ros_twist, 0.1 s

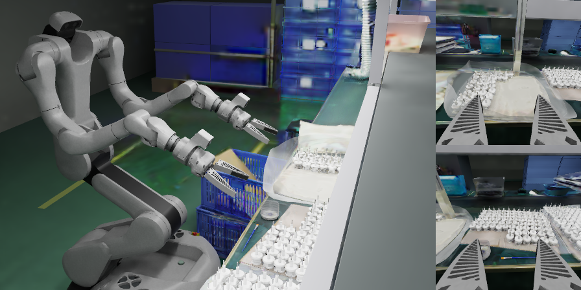R 514 -215 142, 90 1 -44, 1 -100 -1, 119. L 489 247 155, 91 -1 -41, 0 -100 3, 119. Base. Camera 981 -1589 808, -34 87 -34, 93 37 0

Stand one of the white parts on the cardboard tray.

right_twist: {linear: {x: 0.000, y: 0.000, z: 0.000}, angular: {x: 0.00, y: 0.00, z: 0.00}}
right_gripper: {position: 0.119}
left_twist: {linear: {x: -0.041, y: 0.032, z: -0.002}, angular: {x: 0.00, y: 0.00, z: 0.00}}
left_gripper: {position: 0.119}
cmd_vel: {linear: {x: 0.041, y: -0.028}, angular: {z: 0.00}}
